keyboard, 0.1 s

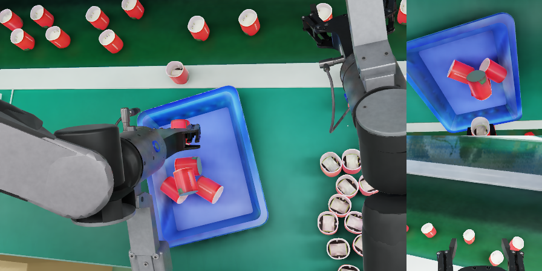R 36 566 311, -8 57 82, 100 2 9, 70. L -203 623 176, 1 92 40, -100 0 2, 27. Camera 707, -25 93 25, 97 26 0

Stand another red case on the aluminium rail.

L> a1 f2 x10
